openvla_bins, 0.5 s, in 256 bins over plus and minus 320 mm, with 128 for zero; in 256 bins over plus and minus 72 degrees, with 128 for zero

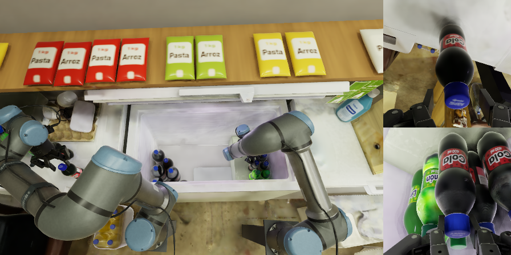R 431 234 1444, 42 73 54, 75 -62 24, 30. L -572 170 951, 18 70 69, 93 -35 11, 56. Camera 1634, -3 -39 -92

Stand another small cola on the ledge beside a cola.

129 129 130 127 128 128 135 128 130 130 128 128 128 58
